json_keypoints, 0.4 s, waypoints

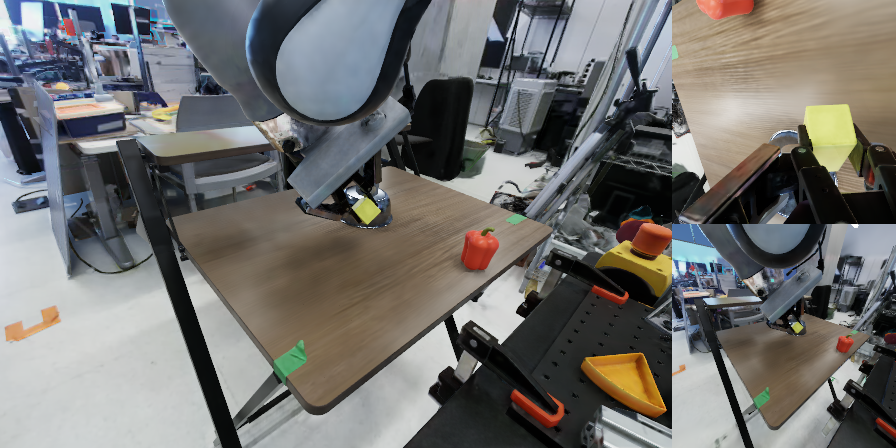R 575 102 68, -3 -64 -77, 15 76 -63, 30. Camera 256 427 282, 67 -57 -48, -62 -78 8
{"arm": {"points": [578.6, 178.5, 160.1, 571.3, 83.0, 83.6, 578.8, 121.3, 51.7]}}

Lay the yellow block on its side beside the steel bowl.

{"arm": {"points": [611.1, 183.6, 160.6, 629.1, 105.8, 70.4, 643.7, 118.3, 64.8]}}
